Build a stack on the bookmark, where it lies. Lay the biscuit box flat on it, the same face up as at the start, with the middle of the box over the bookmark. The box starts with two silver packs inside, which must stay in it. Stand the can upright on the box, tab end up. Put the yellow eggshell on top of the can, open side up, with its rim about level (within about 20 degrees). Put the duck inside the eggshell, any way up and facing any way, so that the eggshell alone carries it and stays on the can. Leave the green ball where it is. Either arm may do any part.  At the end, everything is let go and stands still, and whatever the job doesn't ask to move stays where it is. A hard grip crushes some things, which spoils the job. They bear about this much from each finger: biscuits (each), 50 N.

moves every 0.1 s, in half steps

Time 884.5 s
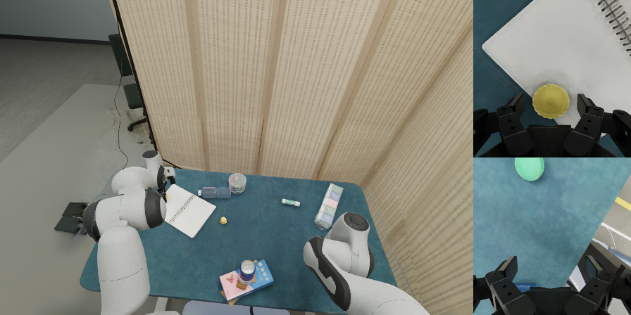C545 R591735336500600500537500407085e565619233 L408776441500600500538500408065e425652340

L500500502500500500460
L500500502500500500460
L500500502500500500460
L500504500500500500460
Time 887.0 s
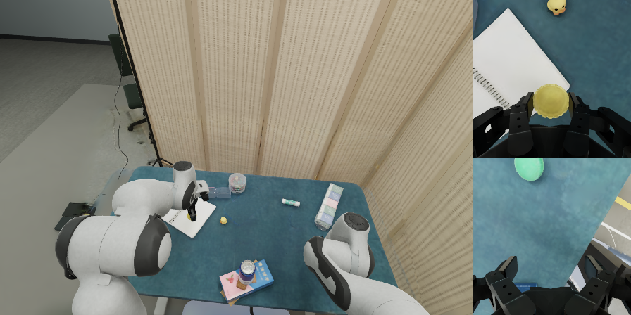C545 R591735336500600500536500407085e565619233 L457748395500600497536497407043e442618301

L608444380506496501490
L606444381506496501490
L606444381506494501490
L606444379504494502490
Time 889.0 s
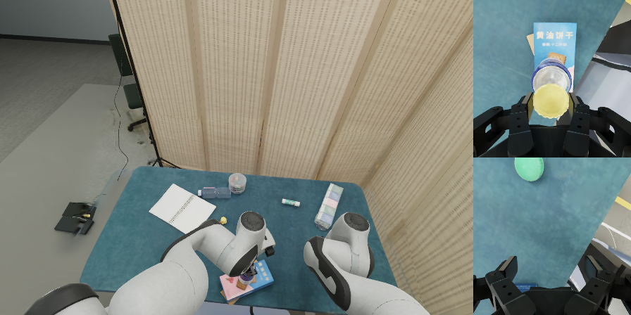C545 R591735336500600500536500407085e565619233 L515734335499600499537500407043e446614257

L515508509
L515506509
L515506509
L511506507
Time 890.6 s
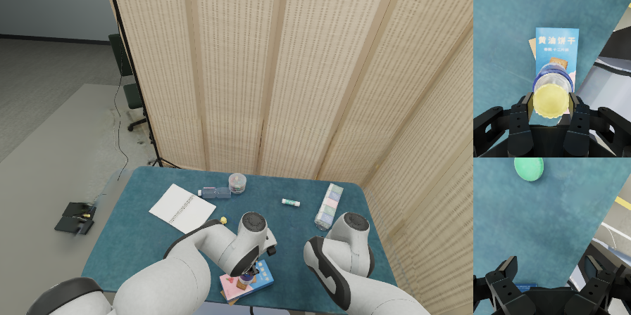C545 R591735336500600500536500407085e565618233 L517735336500600501539501408047e447614259

L500498498498500500540
L500498498498500500533
L500468498498500500521
L498440498498500500508
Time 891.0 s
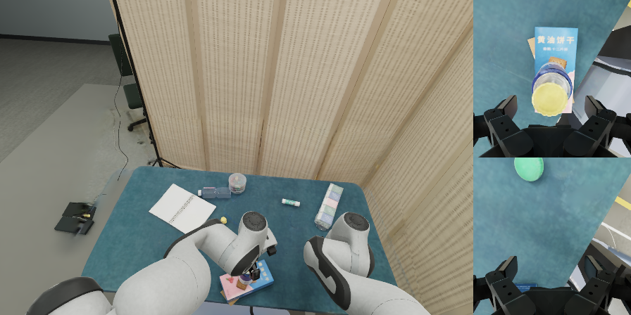C545 R591735336500600500536500407085e565618233 L517735336499600499539500408085e447614260

L487430533
L472426569
L453474606
L441520631
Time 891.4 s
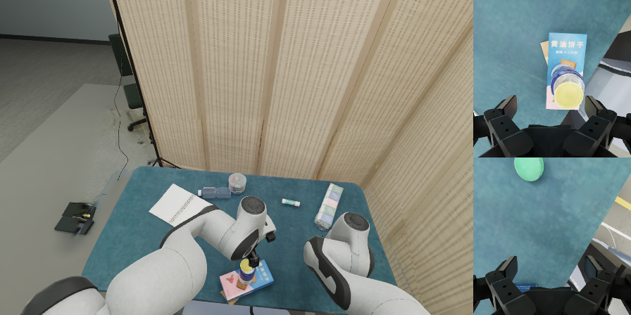C545 R591735336500600500536500407085e565618233 L514727345499600500540501408085e446614263

L438566644
L449596651
L457608654496506496500
L463610658496506496500
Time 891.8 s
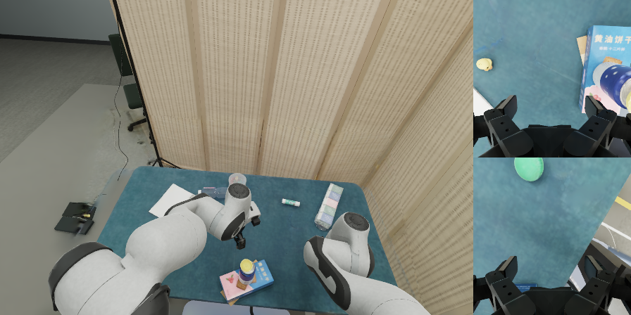C545 R591735336500600500536500407085e565618233 L503739366497600501540502409085e450614281

L465604660497506494500
L466598662499504494500
L466592662499504494500
L464588662502504496500
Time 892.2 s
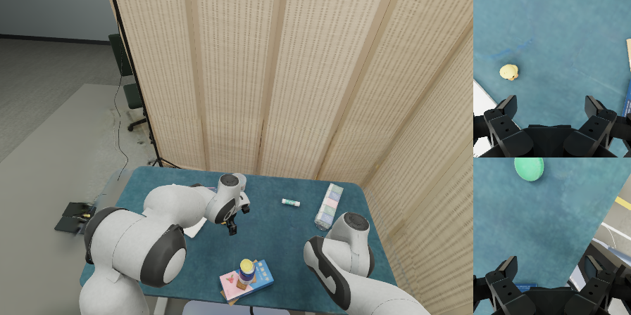C545 R591735336500600500536500407085e565618233 L496755388497600499541500409085e451622306

L470596645502506496500
L479606628501506494500
L494596589503506494500
L503580558503506494500
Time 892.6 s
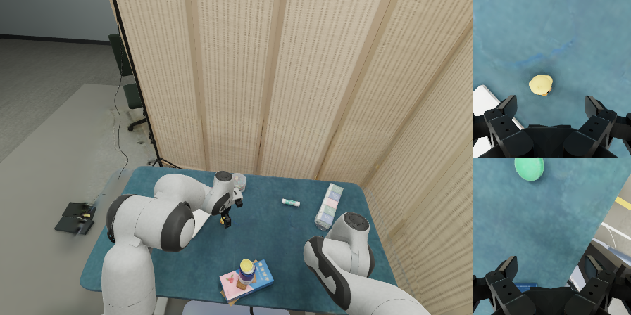C545 R591735336500600500536500407085e565618233 L491772404498600498541499409085e451633324

L509542533504506496500
L510506523506506496500
L510482521508506495500
L508470519508504495500
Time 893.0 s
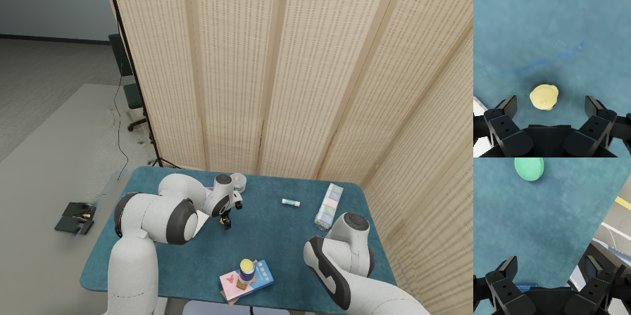C545 R591735336500600500536500407085e565618233 L491778405498600497540498409085e452638330

L508472517508504497500
L507474513506504497500
L505476510506504497500
L502480504
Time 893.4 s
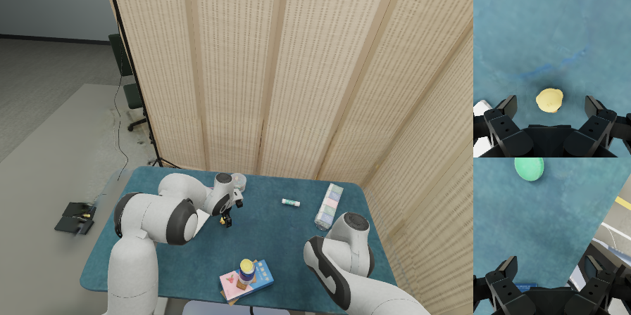C545 R591735336500600500536500407085e565618233 L492776408499600499539500408085e452638329

L500484498
L497490494
L497496490
L497502488
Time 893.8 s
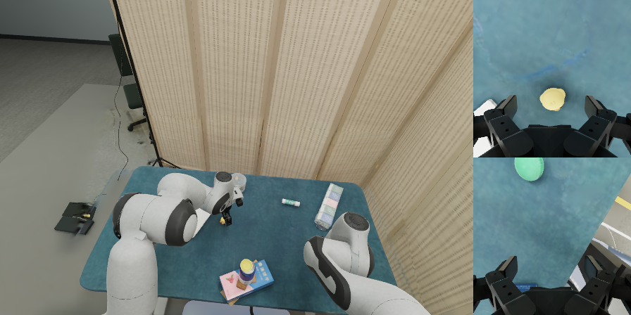C545 R591735336500600500536500407085e565618233 L492774408499600501538501408085e452637328

L497504488
L499502492
hold
hold
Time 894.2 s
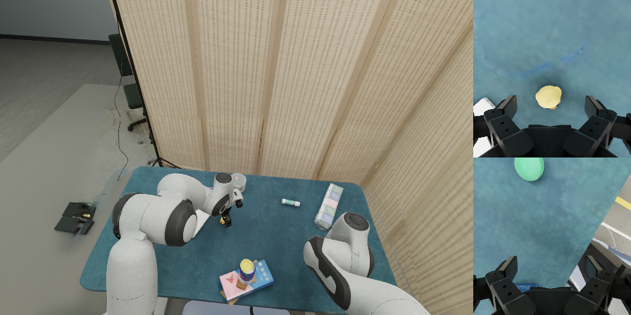C545 R591735336500600500536500407085e565618233 L492775407499600500538500408085e452636328

hold
hold
hold
hold
hold
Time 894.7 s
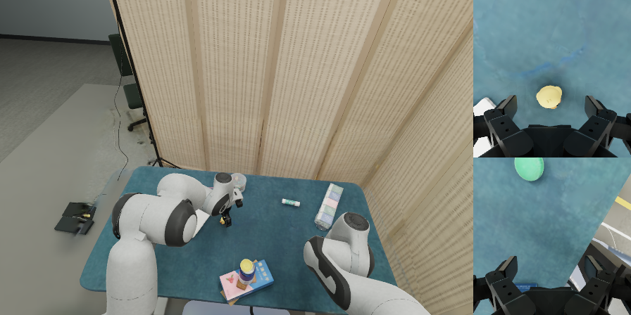C545 R591735336500600500536500407085e565618233 L492775407499600500538501408085e452636328

L500502500498500498460
L500502500498500498460
L500502500498500498460
L500502502500500500460
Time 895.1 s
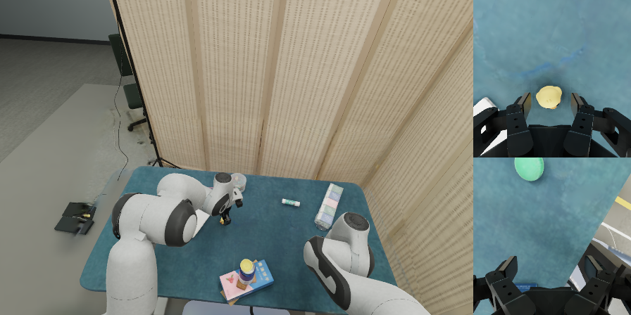C545 R591735336500600500536500407085e565618233 L492775407500600500539500408046e452636328

L500502502500500500460
L500502502500500500460
L500502500500500500473
L500502502500500500477
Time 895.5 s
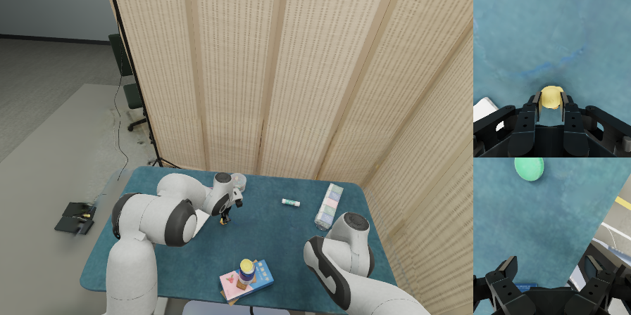C545 R591735336500600500536500407085e565618233 L492775407500600500539500408023e452636328

L500502500500500500477
L502502500500500500477
L502502500
L502502500
L500502502
hold
L500476500
L500450498
L506410479
L511376459
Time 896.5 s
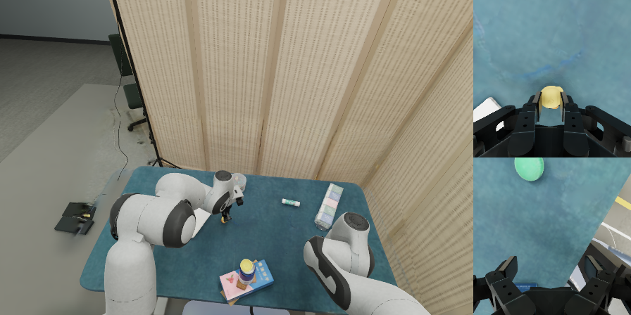C545 R591735336500600500536500407085e565618233 L493769407501600500539500408023e451633325

L517366420
L523370390
L524388363
L524402353
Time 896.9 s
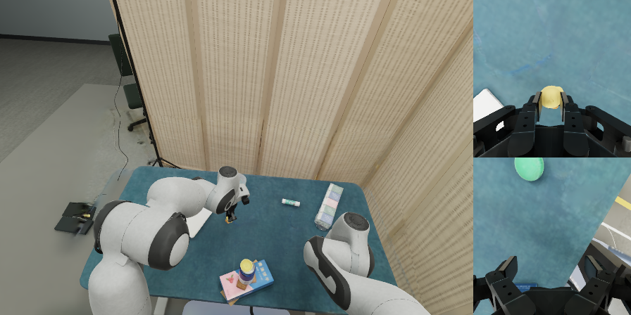C545 R591735336500600500536500407085e565618233 L499752395502600500538499407023e451623310

L523412351
L526414353
L528412355
L530410357500496504490
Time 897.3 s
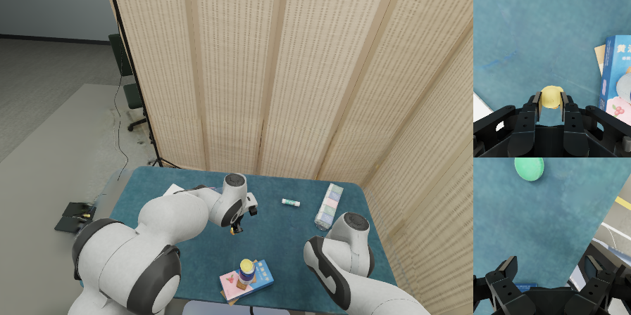C545 R591735336500600500536500407085e565618233 L506741375501600499537498407023e451616290

L530408357502496504490
L530408359502496504490
L528410359502494504490
L528410359504494504490
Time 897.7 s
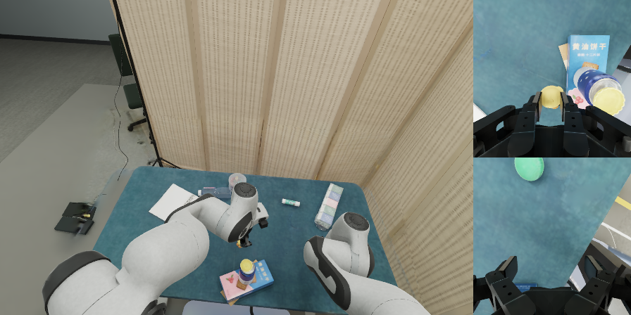C545 R591735336500600500536500407085e565618233 L512729355501600498536498407023e449613270

L529428365504494502490
L527446369504494502490
L514484404502494502490
L503514440502494502490
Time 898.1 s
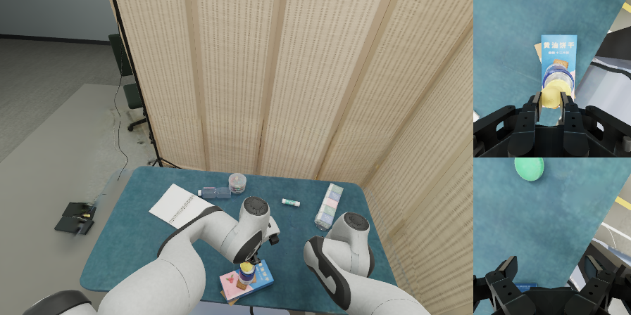C545 R591735336500600500536500407085e565618233 L517722338500600500536500407023e445615255

L493520470
L495516488
L500504496
L506498497
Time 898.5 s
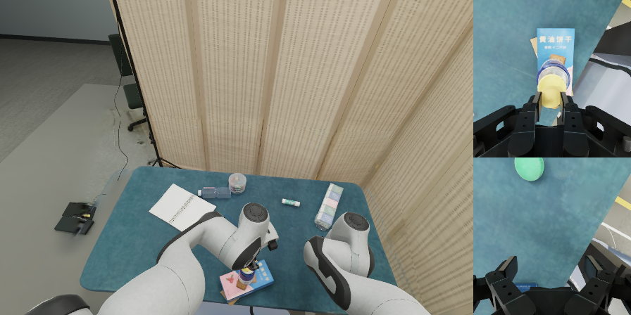C545 R591735336500600500536500407085e565618233 L516725336498600499536500407023e444615254

L508496499
L508496499
L506496497
L504496496
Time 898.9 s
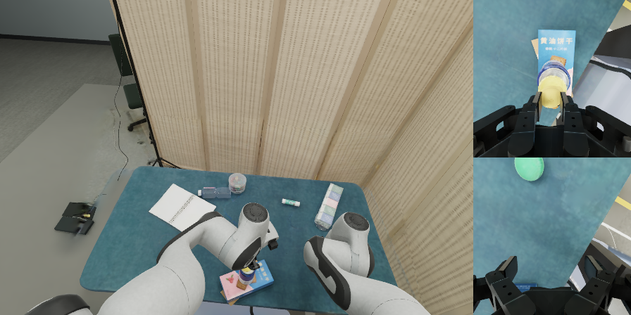C545 R591735336500600500536500407085e565618233 L516725336499600500538500408023e444615254

L504496496
L502496498
hold
hold
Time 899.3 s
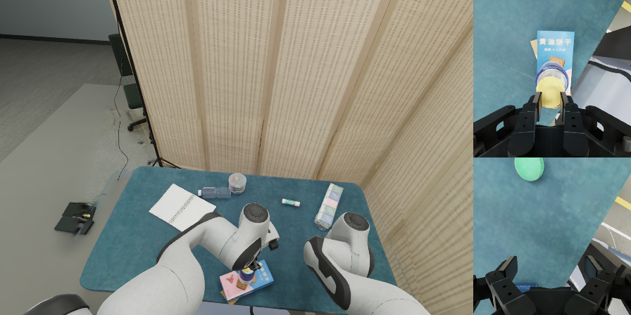C545 R591735336500600500536500407085e565618233 L517725336500600500539500408023e444615254

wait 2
L498506500
L498514500
L498522500
L498530500
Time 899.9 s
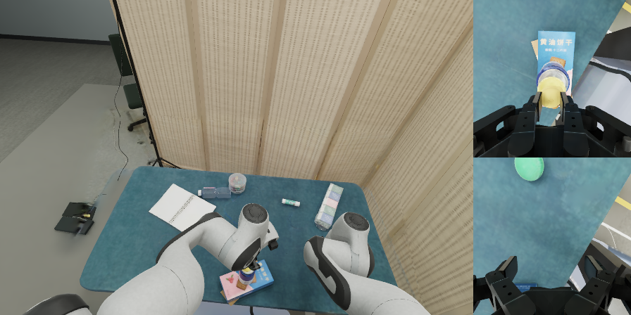C545 R591735336500600500536500407085e565618233 L517725336500600500539500408023e444615254

L498536498
L502538498
L504540498
L506540499
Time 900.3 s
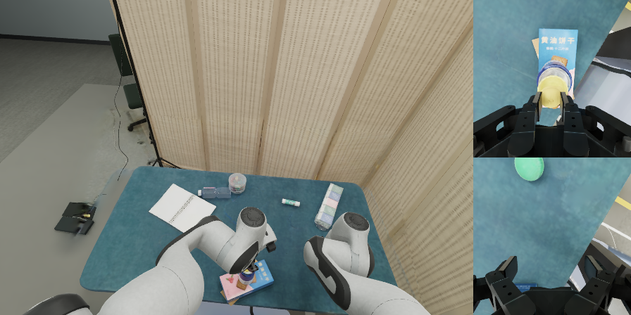C545 R591735336500600500536500407085e565618233 L515728336500600502539501408023e444615254

L508534499
L508526501
L510522501
L510518501
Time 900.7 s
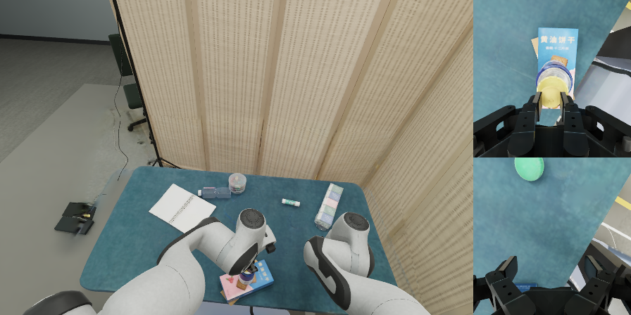C545 R591735336500600500536500407085e565618233 L515730336500600501539501408023e445615255

L510518501
L510516501
L508516501
L506510503
L504504506
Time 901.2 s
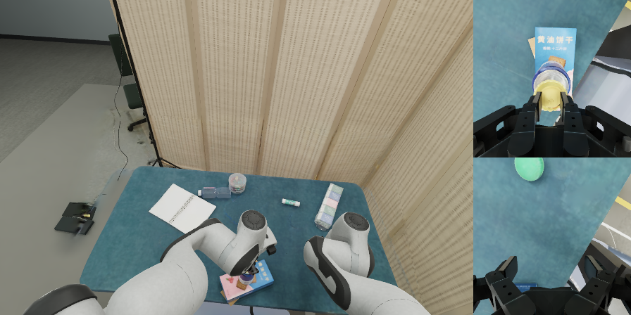C545 R591735336500600500536500407085e565618233 L516733335500600500539500408023e446614257

L503498508
L501494508
L499496506
L496496502
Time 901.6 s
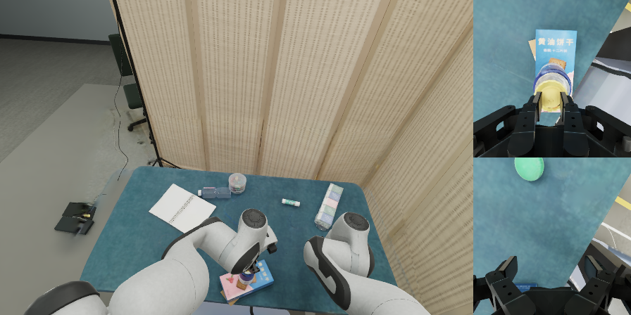C545 R591735336500600500536500407085e565618233 L517732336500600500539500408023e446614258

L496498500
L496498498
L496498498
L496498500
L496498500
L496498500
L496498500
L496498500
L496498500
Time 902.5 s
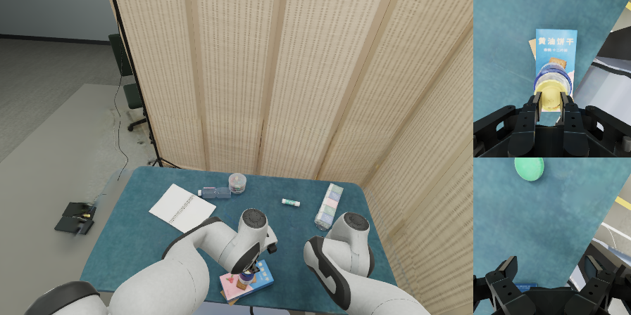C545 R591735336500600500536500407085e565618233 L517732336500600500539500408023e446614258

hold
hold
hold
L498498500500500500540
L498498500500500500540
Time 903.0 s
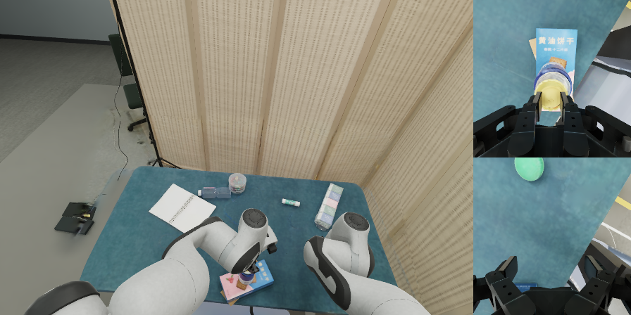C545 R591735336500600500536500407085e565618233 L517732336500600500539500408028e446614258

L498498500500500500540
L498498500500500500540
L498498500500500500539
L500498500500500500525
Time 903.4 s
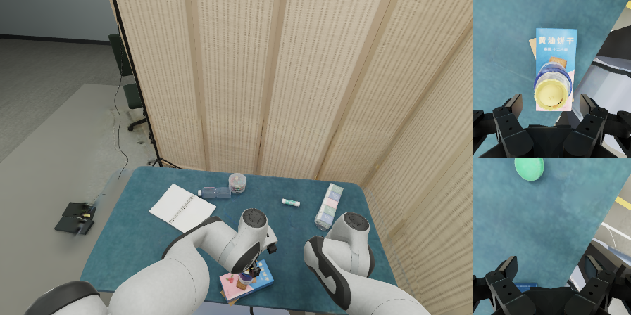C545 R591735336500600500536500407085e565618233 L517732336499600500539500408078e446614258

L500500500500500500513
hold
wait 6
L498484500
L498470500
